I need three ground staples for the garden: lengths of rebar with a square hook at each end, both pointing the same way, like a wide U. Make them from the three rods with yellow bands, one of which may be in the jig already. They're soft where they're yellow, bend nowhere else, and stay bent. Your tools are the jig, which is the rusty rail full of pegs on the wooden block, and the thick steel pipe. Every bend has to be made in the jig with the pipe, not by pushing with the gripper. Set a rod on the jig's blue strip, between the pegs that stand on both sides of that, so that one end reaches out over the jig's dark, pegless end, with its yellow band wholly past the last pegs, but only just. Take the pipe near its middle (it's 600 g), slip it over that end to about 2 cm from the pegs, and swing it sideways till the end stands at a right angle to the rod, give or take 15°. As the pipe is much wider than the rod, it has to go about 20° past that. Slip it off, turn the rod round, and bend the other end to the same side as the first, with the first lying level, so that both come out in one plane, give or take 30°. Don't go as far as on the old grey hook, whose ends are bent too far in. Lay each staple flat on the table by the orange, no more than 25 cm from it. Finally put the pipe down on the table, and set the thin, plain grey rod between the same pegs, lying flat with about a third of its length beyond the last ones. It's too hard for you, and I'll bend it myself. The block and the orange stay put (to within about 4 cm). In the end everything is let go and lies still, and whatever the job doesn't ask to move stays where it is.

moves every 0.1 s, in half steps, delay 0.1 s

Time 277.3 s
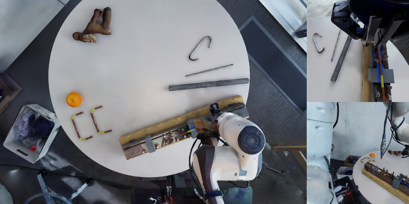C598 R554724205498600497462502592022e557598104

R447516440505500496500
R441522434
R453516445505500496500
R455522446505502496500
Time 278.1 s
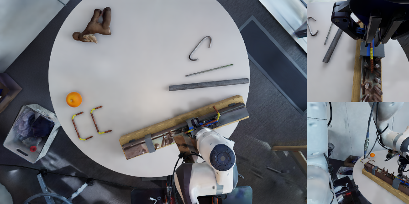C598 R540734189498600497459502591022e553595099

R490520486507502496500
R496520495507502496500
R500516500505502496500
R499518502505502496500
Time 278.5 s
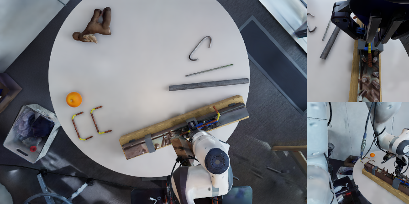C598 R539736187498600497459501591022e552595099

R500520506505502496500
R500524506505502496500
R500526508505502496500
R500524508505502494500
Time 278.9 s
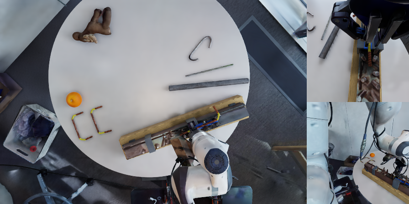C598 R539739187497600498459501591022e552596100

R500518508505502494500
R500512508505502494500
R501506510505502494500
R501504510505502496500
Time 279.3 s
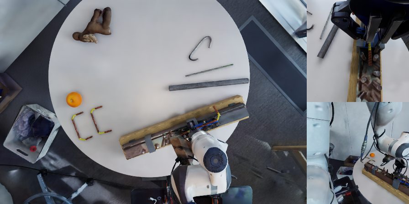C598 R539740187498600498460501591022e552596101

R501504510505502496500
R500504508
R501504504
R502504501
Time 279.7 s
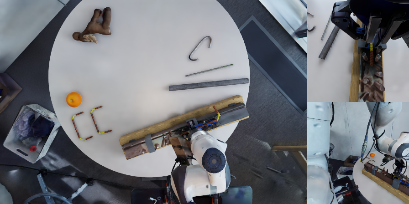C598 R539740188499600499460500592022e552597102

hold
hold
hold
hold
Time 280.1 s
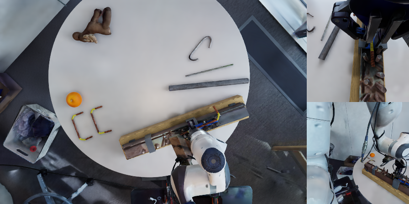C598 R539741188499600500461500592022e552597102

hold
hold
R499498498500500500479
R499498498500500500479
R499498498500500500482
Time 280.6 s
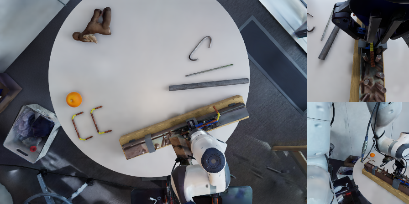C598 R539741188499600500461500592009e552597102

R500498500500500500492
R500498500500500500492
R500498500500500500492
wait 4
R504496501500506500492
R509492504500510500492
R511476503500510500492
R513462502500510500492
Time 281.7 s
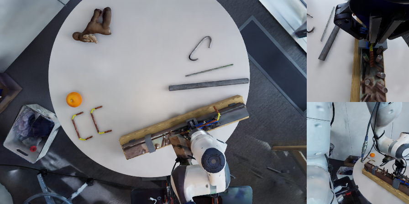C598 R540740189499600500463500593008e552596101

R509434502500506500492
R504412501
R500394500
R496388501
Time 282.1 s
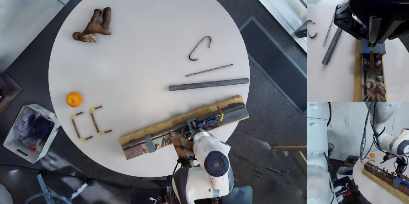C598 R541729190501600502464499593008e552593095

R494416500
R491450496495502504492
R490478495495502504492
R488494495493502504492
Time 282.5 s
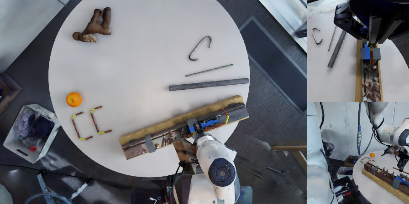C598 R542721190502600502465498594008e552591090

R489496497493502504492
R487496498495502506492
R488496503
R493496504
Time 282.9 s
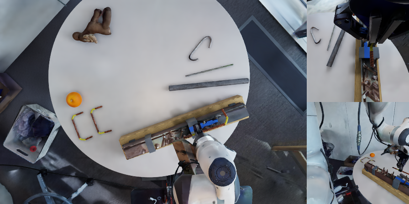C598 R541721190500600501466500594008e552591090

R499498504
hold
R503502503
R504504501
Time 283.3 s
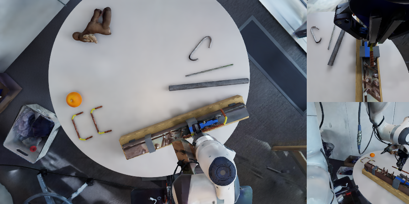C598 R540720190500600500466500594008e552591090

R504504501
R502504501
hold
hold
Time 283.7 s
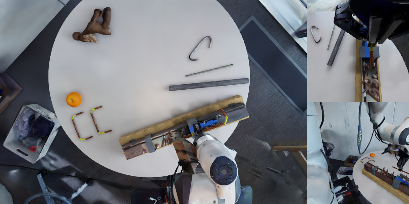C598 R541721190499600500466500594008e552591090

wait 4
R503500503502488499492
R507500504502478501492
R515500508507456502492
R522500512510440505492
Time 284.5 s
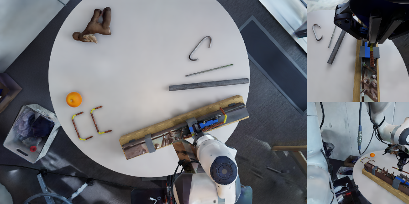C598 R542721191498600501452499588008e553591090

R527502515513422509492
R531504512514410511492
R532506509514404511492
R532506509514400511492
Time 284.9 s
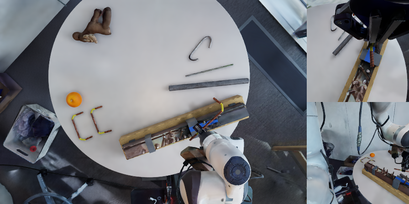C598 R545720193492600503423492563008e554591091

R532506509512400513492
R531504514510398514492
R532504516506398515492
R530502516503398516492
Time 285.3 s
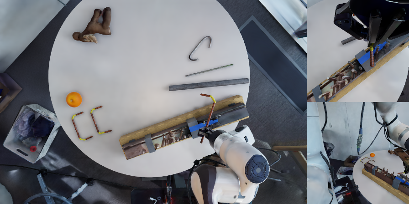C598 R551721194483599502403483515008e557592093

R528502519499398517492
R529502521496398516492
R529504521494398516492
R531506522492398515492
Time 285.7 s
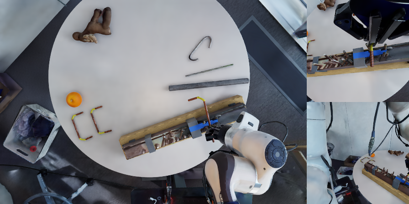C598 R555720195476596491410474464008e561596099

R538508522489396512492
R542510523488396508492
R545510524487396506492
R545510524485398505492
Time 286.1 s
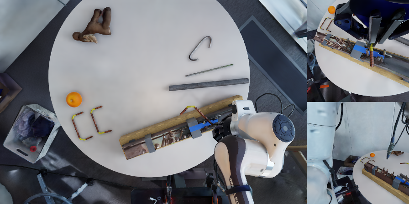C598 R560720197479594471449465422008e566603109

R547512524484398503492
R547512526484398501492
R545516524485402498492
R541516526484408496492
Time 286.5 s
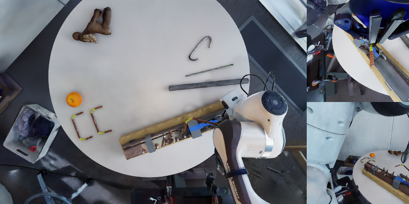C598 R565721199493591459490458410008e567610117

R534516523488420493492
R529514521489430491492
R524508518491448490492
R520504513493460490492
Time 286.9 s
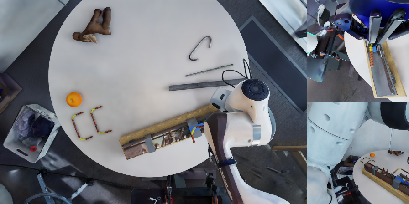C598 R568724201510588454525453415008e567615122

R516500512497474490492
R513500509500484492492
R510498507500490492492
R510498505500494492492
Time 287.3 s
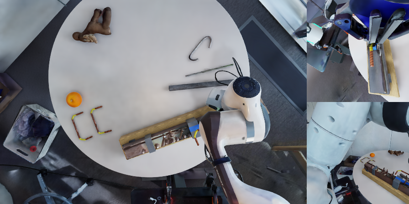C598 R569724201512588454531453417008e566616123

R510498505499496490492
R510498505499496490492
R507500504500496492492
R503502503500498494492
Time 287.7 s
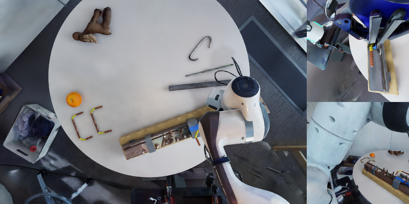C598 R570724202516588454532452418008e565616123

hold
hold
hold
hold
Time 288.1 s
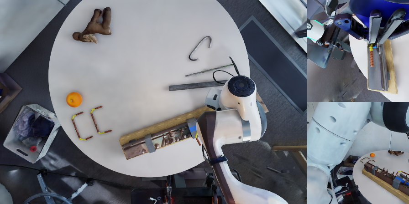C598 R570724202517587454531451418008e565616124

hold
hold
hold
hold
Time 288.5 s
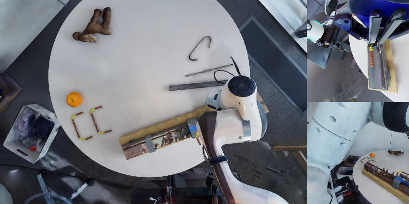C598 R570724202517587454530451418008e565617124

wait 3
R501510502
R503522503
R503536503
R503546503
R504550505
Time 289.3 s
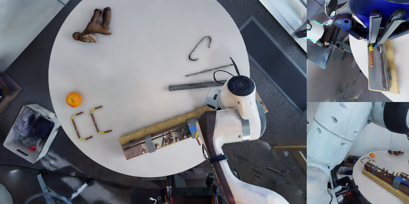C598 R571728201517587453530450419008e565618125

R504552505
R502538506
R501534502
R501530502
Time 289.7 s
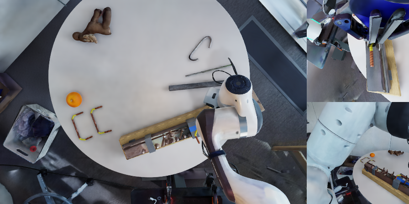C598 R571733201517586453530450419008e566620126

R502530499
R502526499
R501524498
R501524496
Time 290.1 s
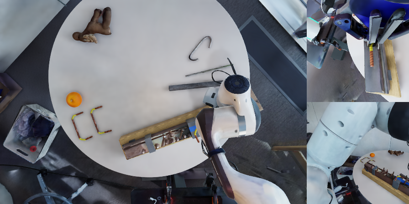C598 R571736201517586453530450419008e566622127

R501526496
R500526494
R500524494
R501518496
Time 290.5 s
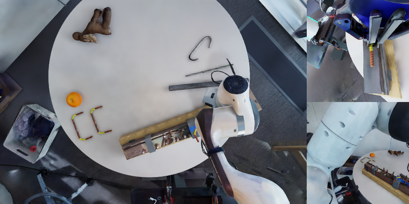C598 R571739200517586453530450419008e566622128

R501512498
R501508498
R499508498
R499508498
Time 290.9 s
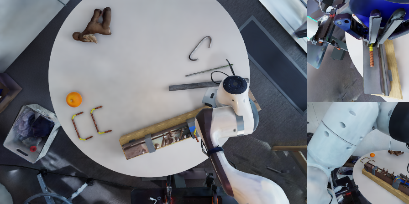C598 R571740200517587453530450419008e566622128

R501504496
R501500496
R503498495
R503498495
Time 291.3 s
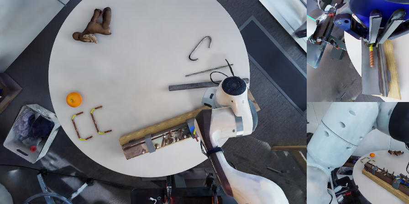C598 R571740201517587454531451418008e566622128

R503498495
R501498498
hold
hold
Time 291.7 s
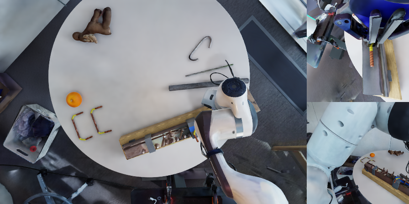C598 R571740200517587454530451418008e566621127

hold
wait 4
R499498502500500500514
R499498502500500500512
R499498502500500500511
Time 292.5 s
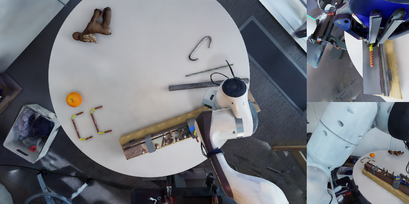C598 R571740200517587455530451418018e566621127

hold
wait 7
R498486509
R494470516
R487466548511506501500
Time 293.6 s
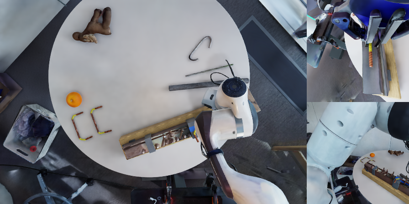C598 R571738202517588456530452417020e566621127

R480468573523510501500
R475490601540516501500
R471512621552520499500
R471534615554520499500
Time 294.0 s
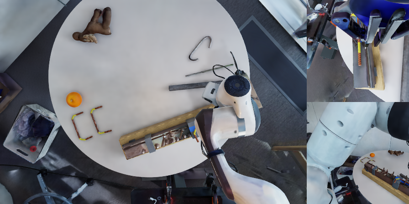C598 R568736215515594471525467409020e566621127

R475550601551518496500
R479560579544514493500
R485562563538512493500
R490552545527508494500
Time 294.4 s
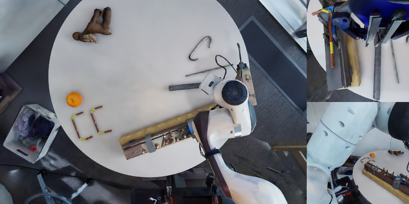C598 R565742230515599494516491402020e565622128

R494542531519506494500
R499526517511504495500
R503516510507502496500
R503512503
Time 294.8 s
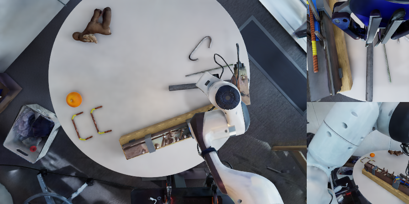C598 R563746234516599501513499401020e565624129

R504510501
R504510499
R504510499
R502508499
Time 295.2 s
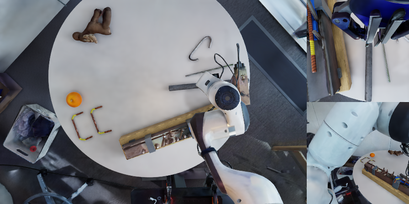C598 R564746234517599502513500401020e564624129

R501506498
hold
hold
hold
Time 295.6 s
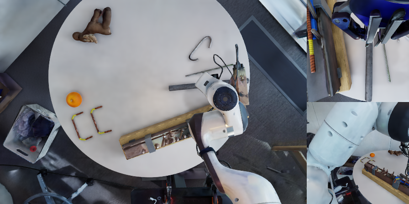C598 R564747234517598502513500401020e564624129

hold
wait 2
R497520505500502500526
R496542507500502500526
R493570512500504500523
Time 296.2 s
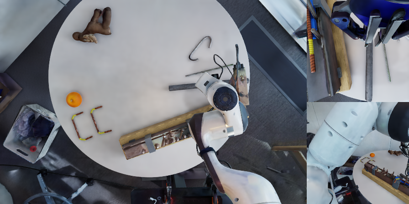C598 R564749234518598502513500401037e563626130

R493590519500504500514
R493594525500506500500
R494576529
R496564528
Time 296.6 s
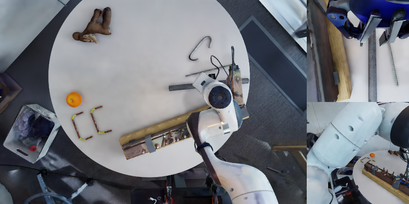C598 R563761233518598501511499401047e563631133

R500552527
R501546525
R500538523
R500534521
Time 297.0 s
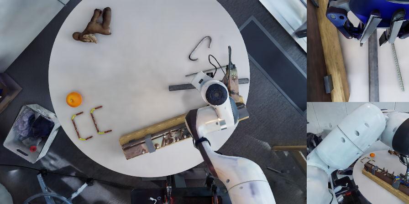C598 R563766234517598501510499401047e563636135

R499530519
R501528518
R501528516
R501528516
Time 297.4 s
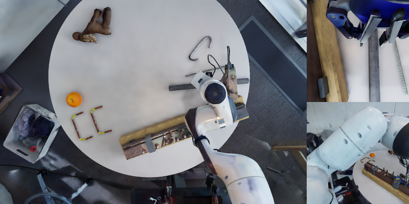C598 R563770235517598501510499401047e563638136

R501526516
R501520516
R501516516
R501510516
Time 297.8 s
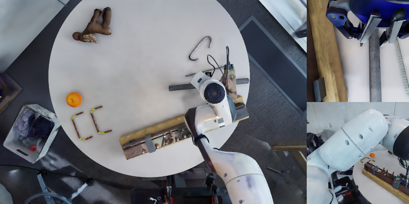C598 R563772235517598501510499401047e563640137

R501508516
R500508515
R500508515
R501510510
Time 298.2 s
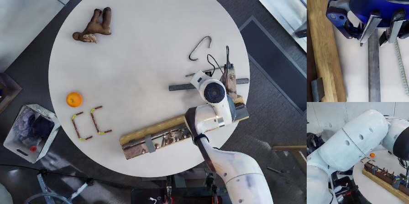C598 R563772236517598502510500401047e563641137

R500508508
R501504504
hold
hold
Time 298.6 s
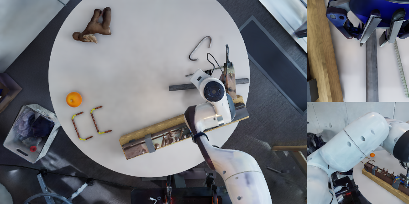C598 R563774237517598502510500400047e562642138

R501496496
R501496496
R500498494
R501498496
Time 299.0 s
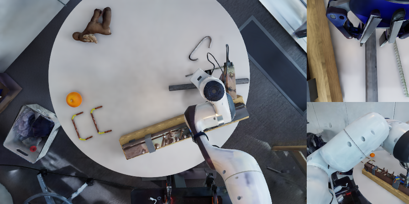C598 R563773237518598502510500400047e562643138

R501498496
R501498498
R499496498
hold
R499496498500500500460
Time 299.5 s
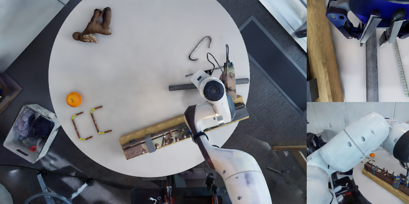C598 R563773237518598501510500400045e562643138

R499496498500500500460
R499496498500500500460
R499496498500500500467
R499496498500500500473
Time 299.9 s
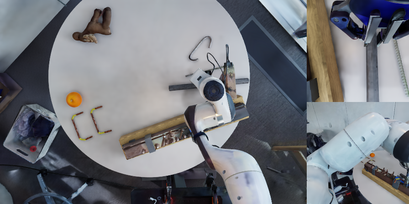C598 R563773237518598501510500400028e562643138

R499496498500500500473
R499496498500500500473
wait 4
R501476498
R502454499
R520418496
R534384494
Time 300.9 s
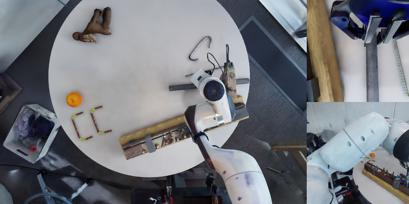C598 R563771237519598501510499400028e563640137

R563368488
R586366479
R603374474498496507490
R606384471498496507490
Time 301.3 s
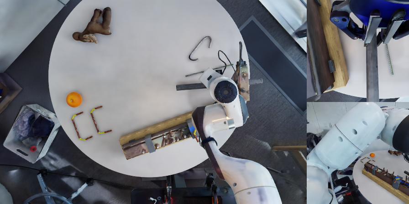C598 R575753237521598502508500400028e566631132

R606394471498494509490
R604402471498492509490
R593420475498490509490
R584436480500488508490
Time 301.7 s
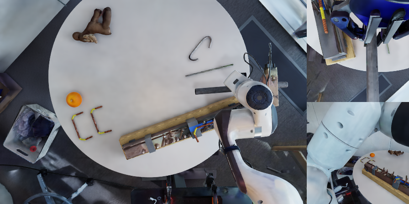C598 R594739233521598501509499400028e573623126

R577448484500486508490
R547464490500488508490
R548472492500486508490
R554474492501484510490
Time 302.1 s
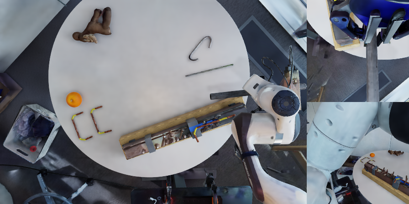C598 R606734231522598501513498401028e577620123

R569474492501482510490
R555474496503486510490
R563474500502486508490
R566474504504484507490
